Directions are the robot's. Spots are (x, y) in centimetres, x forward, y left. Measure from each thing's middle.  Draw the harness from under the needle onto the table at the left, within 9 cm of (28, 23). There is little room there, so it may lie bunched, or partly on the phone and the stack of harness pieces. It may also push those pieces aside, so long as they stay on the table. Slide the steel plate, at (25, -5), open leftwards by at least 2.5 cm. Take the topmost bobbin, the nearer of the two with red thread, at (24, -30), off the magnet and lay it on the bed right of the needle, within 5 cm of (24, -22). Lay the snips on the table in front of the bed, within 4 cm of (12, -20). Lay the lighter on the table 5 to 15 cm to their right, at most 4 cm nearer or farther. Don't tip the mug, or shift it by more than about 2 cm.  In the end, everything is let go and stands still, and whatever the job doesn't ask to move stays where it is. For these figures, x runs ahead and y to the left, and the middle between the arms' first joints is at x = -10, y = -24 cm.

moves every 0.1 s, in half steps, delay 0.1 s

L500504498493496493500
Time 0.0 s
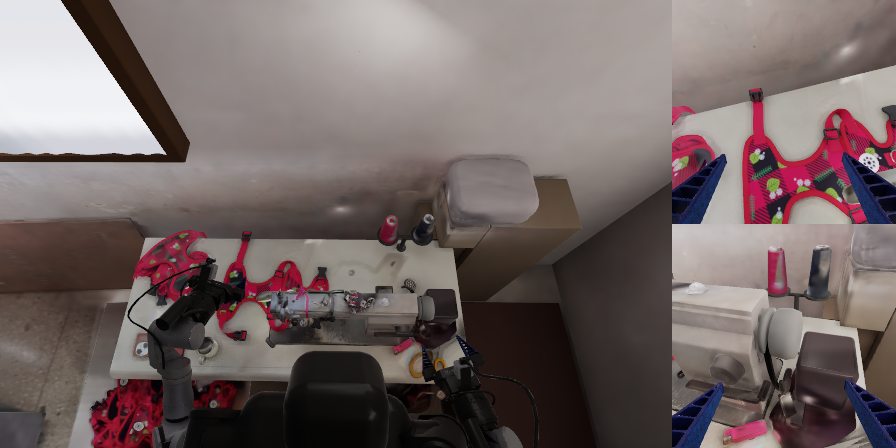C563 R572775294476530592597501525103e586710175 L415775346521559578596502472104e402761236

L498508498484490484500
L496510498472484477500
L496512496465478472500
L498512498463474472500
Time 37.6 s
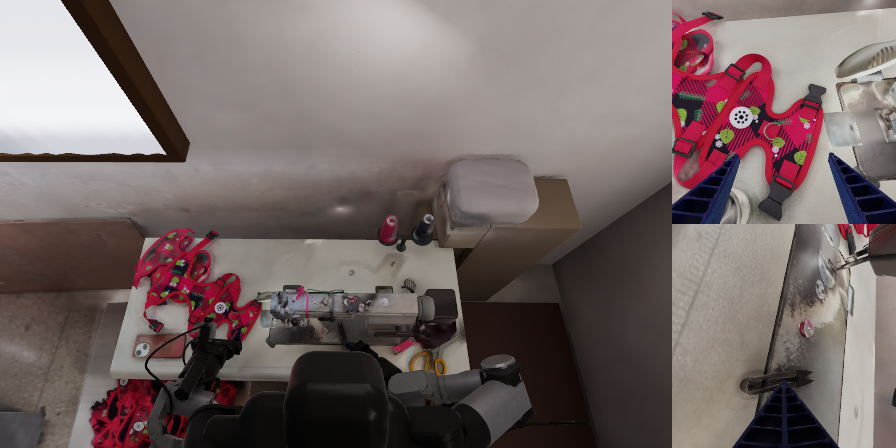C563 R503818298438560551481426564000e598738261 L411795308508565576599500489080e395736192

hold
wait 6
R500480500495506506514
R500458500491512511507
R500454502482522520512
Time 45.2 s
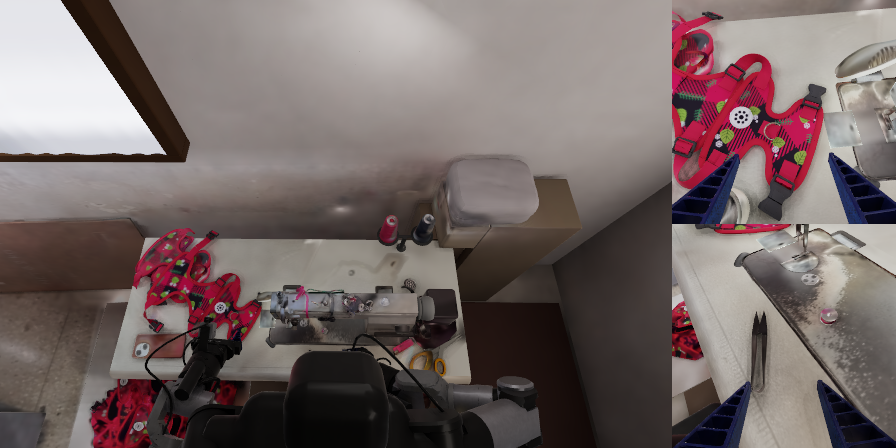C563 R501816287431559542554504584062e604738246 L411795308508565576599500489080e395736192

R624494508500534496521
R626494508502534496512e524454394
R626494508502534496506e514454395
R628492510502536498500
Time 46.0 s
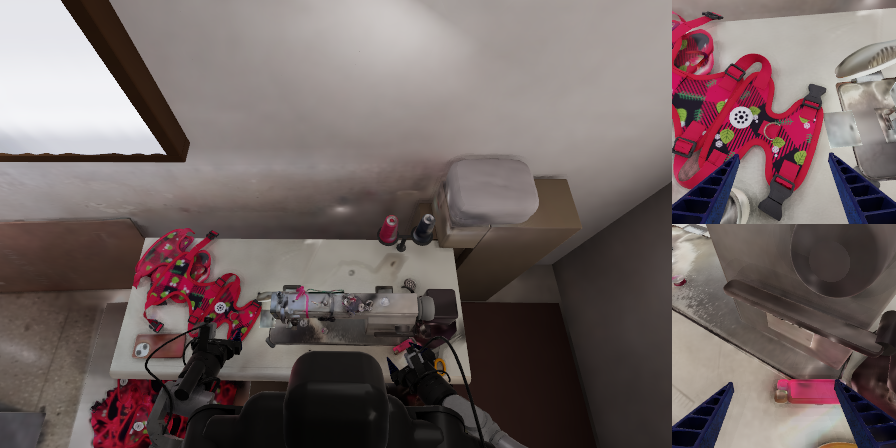C563 R549814293459558570586501550086e609723210 L411795308508565576599500489080e395736192

R523512511
R508504503
hold
hold
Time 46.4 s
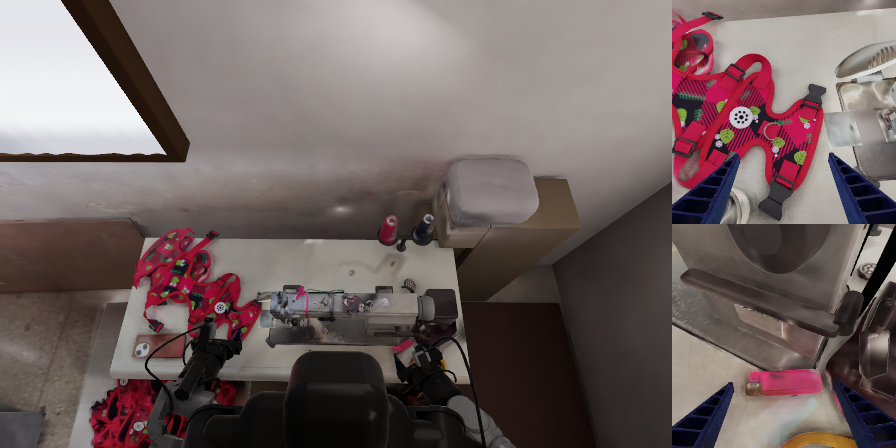C563 R554816294462557573589500546086e606726205 L411795308508565576599500489080e395736192

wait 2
R496514504
R491526507500496500500
R491528507
R495524506
R496518504
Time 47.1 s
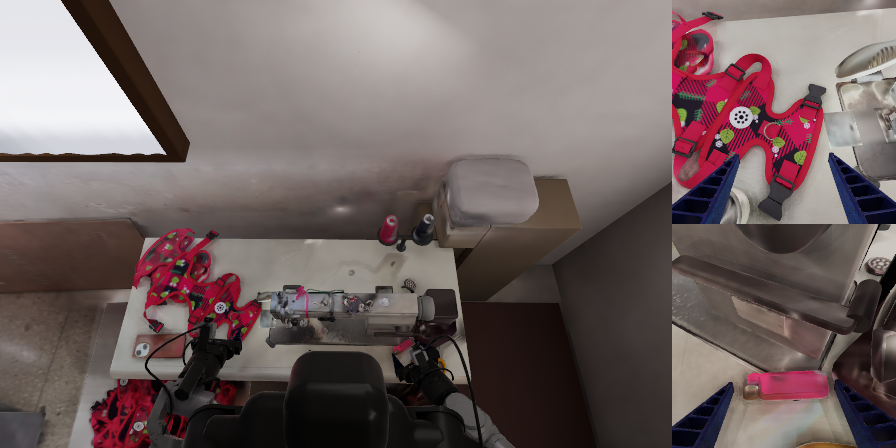C563 R553820296461557572588501548086e605729206 L411795308508565576599500489080e395736192

R496512504
R498506502500498500468
R498502500500498500468
R500500500500500498480
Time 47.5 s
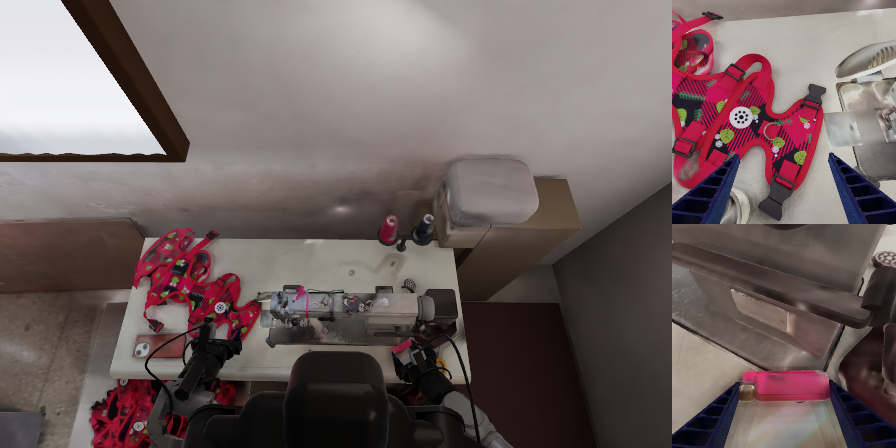C563 R552822296460557572588501548074e604732207 L411795308508565576599500489080e395736192

R500500502500500498481
R500500500500500500481
hold
R503488494
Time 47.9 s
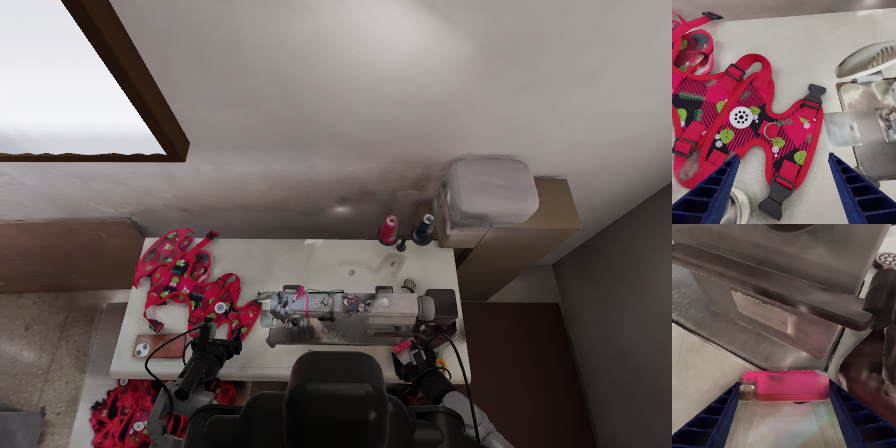C563 R552822296460557572588500548074e604731207 L411795308508565576599500489080e395736192

R503474490
R503468488
R501468490
R501482494
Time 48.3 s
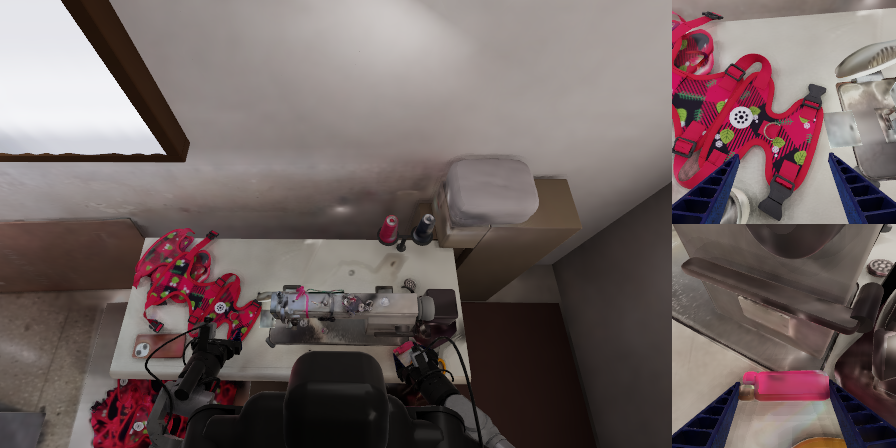C563 R552818294460557572588500548074e606727206 L411795308508565576599500489080e395736192

R500494500
hold
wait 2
R476498495500496500490
R453498491500492500490
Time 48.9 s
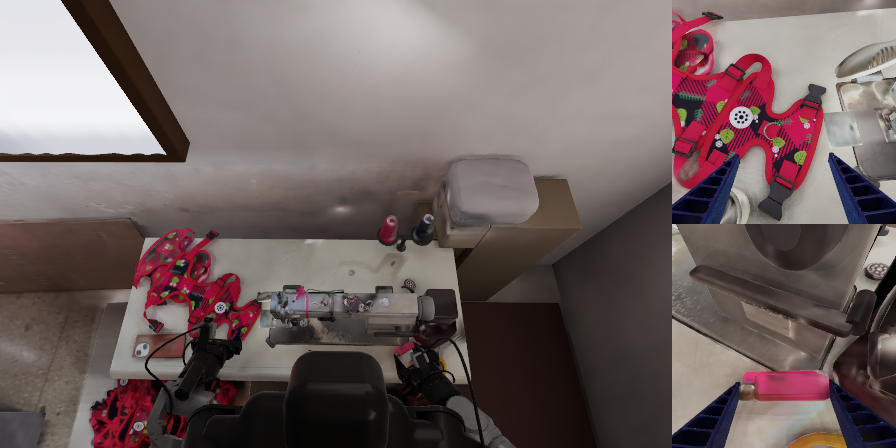C563 R552816294460557572588500548074e606726207 L411795308508565576599500489080e395736192

R415498482500486502490
R394500480500482500490
R376498478500478502490
R372496477500478502490
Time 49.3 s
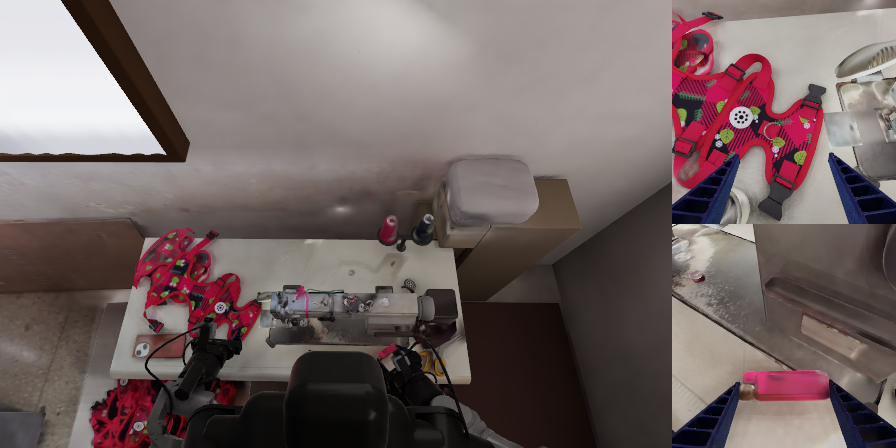C563 R535817291454558567582499557074e607730214 L411795308508565576599500489080e395736192

R383498481500480502490
R395500482500482502490
R425508488500488502490e474544517
R445514490500492502490e475536507
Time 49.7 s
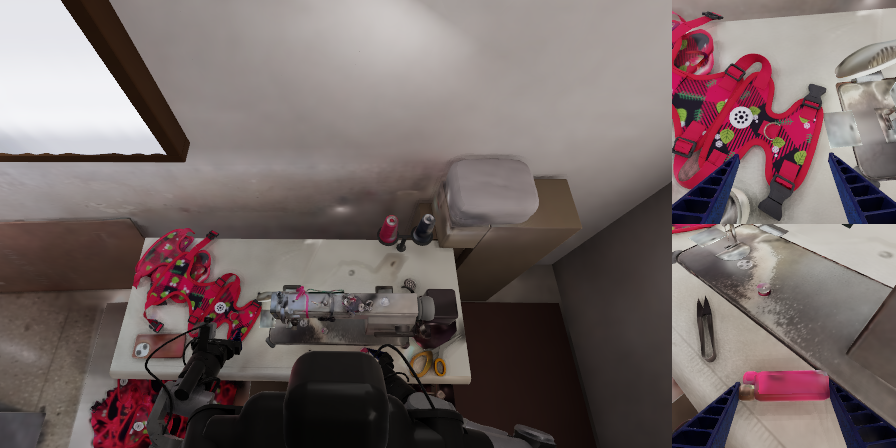C563 R513817287445557561574500567074e604740223 L411795308508565576599500489080e395736192

R478524496
R492526497
R500522498
R500514500
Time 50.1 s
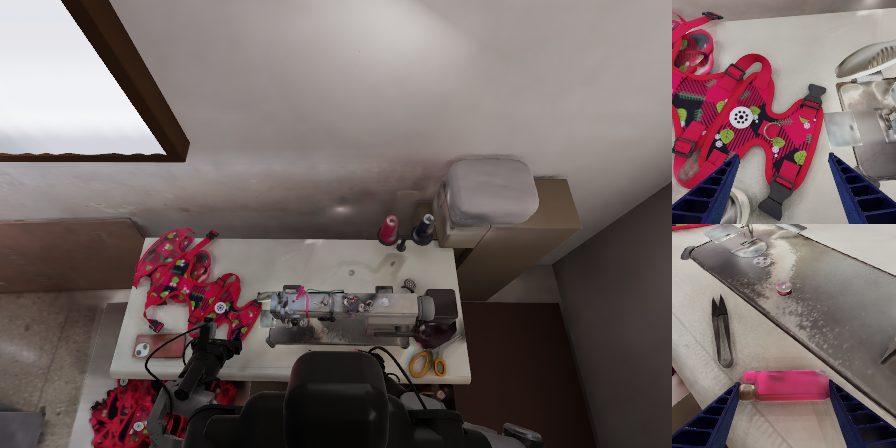C563 R508821286443557559572500569074e600744224 L411795308508565576599500489080e395736192

R502508502500500500515
R500502502500500500515
R500500500500500500512
hold
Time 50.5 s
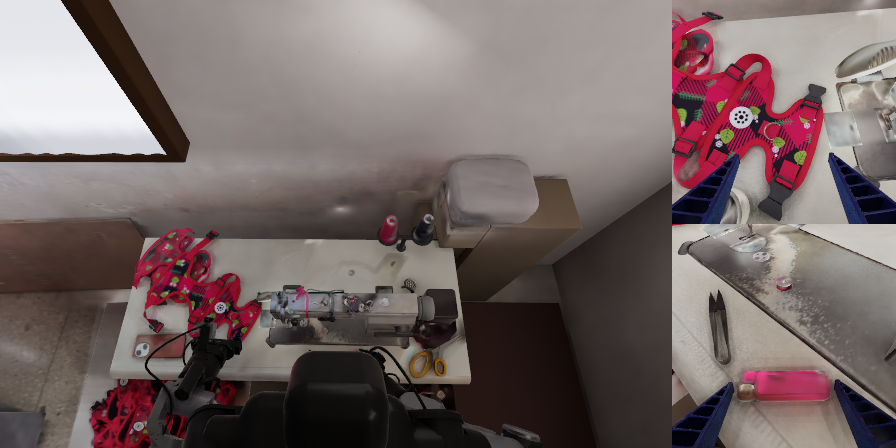C563 R508822286443557559572500569087e600745223 L411795308508565576599500489080e395736192

hold
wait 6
R509478493
R520456486
R548436487
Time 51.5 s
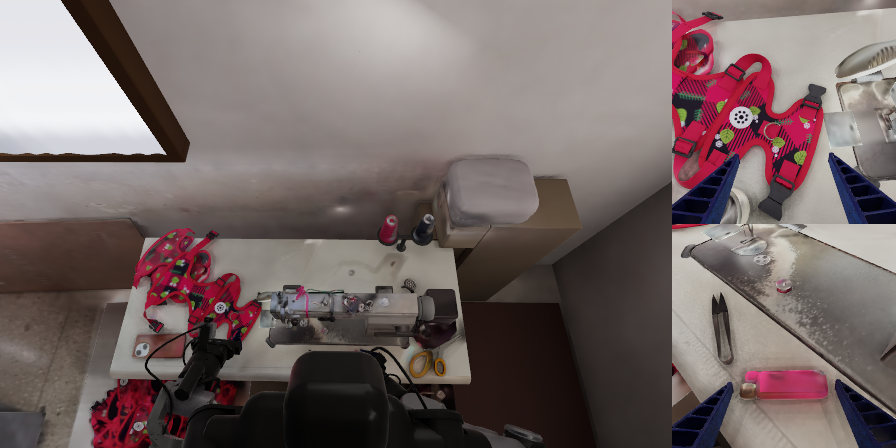C563 R509819285443557559572500569087e602742223 L411795308508565576599500489080e395736192

R570426490
R563438493
R545452495
R523474497
